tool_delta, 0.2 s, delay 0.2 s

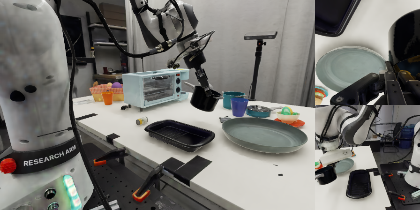R 195 138 674, 38 92 -9, 23 1 97, 4. Camera 286, -1 26 97, 100 4 0

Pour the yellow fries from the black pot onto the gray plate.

R454456512505534524496
